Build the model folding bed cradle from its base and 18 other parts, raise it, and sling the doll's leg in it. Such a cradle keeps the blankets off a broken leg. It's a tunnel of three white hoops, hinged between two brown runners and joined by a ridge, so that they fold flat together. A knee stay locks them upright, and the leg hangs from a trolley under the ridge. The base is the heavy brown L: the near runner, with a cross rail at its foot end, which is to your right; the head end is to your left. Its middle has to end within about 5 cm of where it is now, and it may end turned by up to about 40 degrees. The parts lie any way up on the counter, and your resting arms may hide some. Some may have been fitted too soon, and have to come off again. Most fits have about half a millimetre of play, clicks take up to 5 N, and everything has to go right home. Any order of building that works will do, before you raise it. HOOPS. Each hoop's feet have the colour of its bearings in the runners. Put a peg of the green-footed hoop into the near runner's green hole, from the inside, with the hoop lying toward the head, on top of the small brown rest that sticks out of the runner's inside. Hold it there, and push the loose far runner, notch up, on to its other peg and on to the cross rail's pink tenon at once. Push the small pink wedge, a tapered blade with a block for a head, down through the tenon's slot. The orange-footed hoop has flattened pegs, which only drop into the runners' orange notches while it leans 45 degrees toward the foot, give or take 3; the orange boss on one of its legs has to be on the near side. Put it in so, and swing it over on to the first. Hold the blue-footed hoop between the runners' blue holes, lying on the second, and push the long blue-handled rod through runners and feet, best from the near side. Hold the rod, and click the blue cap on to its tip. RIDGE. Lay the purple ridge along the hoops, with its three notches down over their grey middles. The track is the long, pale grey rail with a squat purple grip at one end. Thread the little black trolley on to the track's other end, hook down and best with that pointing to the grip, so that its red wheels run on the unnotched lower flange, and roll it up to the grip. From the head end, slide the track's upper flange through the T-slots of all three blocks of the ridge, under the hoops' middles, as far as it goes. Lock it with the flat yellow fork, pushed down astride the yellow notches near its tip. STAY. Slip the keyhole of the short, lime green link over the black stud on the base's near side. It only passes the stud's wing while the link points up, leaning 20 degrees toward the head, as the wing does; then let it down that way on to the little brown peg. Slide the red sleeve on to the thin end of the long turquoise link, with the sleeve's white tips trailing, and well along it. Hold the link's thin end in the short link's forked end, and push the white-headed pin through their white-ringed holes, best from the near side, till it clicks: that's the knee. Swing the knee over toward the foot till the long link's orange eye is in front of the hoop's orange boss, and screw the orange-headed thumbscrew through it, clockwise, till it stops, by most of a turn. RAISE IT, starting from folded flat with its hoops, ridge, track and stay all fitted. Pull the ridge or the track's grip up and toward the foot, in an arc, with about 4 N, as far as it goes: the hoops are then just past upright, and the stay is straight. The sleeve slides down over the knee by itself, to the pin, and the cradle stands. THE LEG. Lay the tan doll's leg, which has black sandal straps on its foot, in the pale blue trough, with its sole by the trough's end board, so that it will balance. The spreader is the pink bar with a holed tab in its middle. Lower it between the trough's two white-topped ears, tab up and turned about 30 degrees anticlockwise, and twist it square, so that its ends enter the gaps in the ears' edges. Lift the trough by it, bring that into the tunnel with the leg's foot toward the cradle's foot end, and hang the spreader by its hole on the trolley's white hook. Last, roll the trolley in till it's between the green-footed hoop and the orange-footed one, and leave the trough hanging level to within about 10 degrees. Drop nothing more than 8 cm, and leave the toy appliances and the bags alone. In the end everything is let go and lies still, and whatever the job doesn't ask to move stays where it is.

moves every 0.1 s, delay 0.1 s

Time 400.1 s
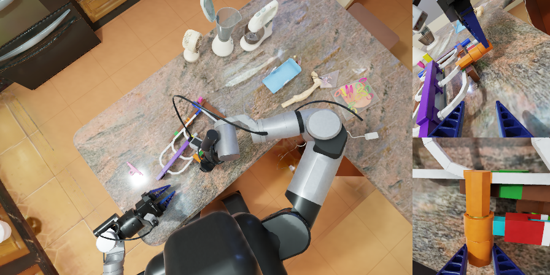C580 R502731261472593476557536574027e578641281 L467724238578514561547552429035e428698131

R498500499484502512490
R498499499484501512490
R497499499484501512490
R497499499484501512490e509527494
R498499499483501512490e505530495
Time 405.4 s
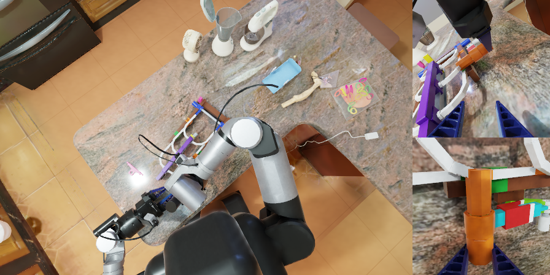C580 R502731261516594529560467573025e529637280 L467724238578514561547552429035e428698131

R500500500500500500490
R500500500500500500490
R500500500498499502490
hold
hold
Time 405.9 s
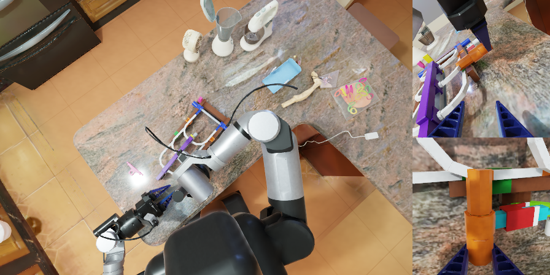C580 R502731261509597522561477576025e539636283 L467724238578514561547552429035e428698131

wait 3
R499500500
R499500500500500500514
R500500500500500500510
R500500500500500500508
hold
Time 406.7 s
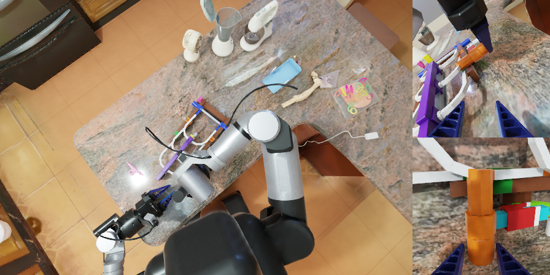C580 R502731261509597522561477576035e539636283 L467724238578514561547552429035e427698131

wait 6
R499489498 L499495501503505506495
R498479495 L497490502507510511495
R497475498 L496486504510512513500
R500476500500499501500 L496488504509512513500e467487517
R509483511499497502500 L497489504509512513500e465484518
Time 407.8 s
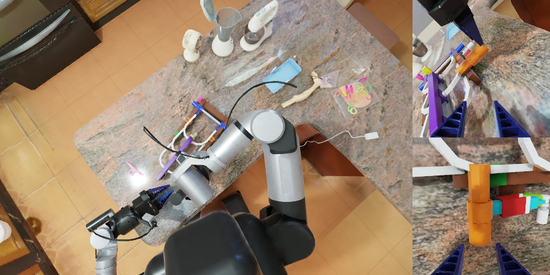C580 R502724259510597522561477576035e541632282 L466721238583520552529564429031e420697136

R516490521499496504500 L498490503509512513500
R521495525499497505500 L499493503508511512500
R522495525498496505500e554502501 L498495503508510511500
R518496519498497504500e544504499 L498497502506508508500
R518496520499497504500 L498498502505507507500e485490512
